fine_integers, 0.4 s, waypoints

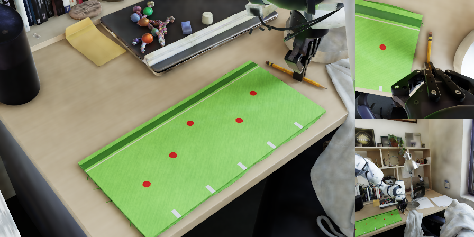R 683 75 13, 0 0 -100, 89 -46 0, 7. Camera -151 173 701, 69 13 -71, 18 -98 -1
68315,7522,1299,26809,16310,-13,662

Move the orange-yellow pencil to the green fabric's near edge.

68104,7516,1409,26819,16314,-19,2417
